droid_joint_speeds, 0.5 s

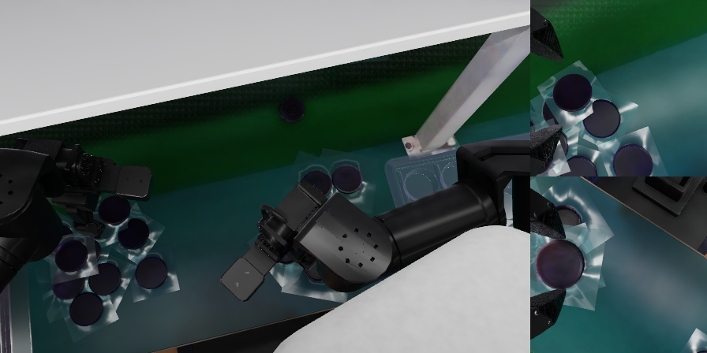R joints -52 -23 96 -118 43 63 88, 271 0 62, -1 1 -100, 82 57 0, 63. L joints -45 60 -65 -101 -23 21 -75, 426 309 67, 1 0 -100, -94 35 -1, 79. Camera 158 66 888, 29 -7 -95, -23 -97 0

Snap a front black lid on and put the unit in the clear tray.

[-0.18, -0.35, 0.02, -0.38, -0.12, 0.02, 0.01, 0.47, 0.00, 0.00, 0.00, 0.00, 0.00, 0.00, 0.00, 0.15]
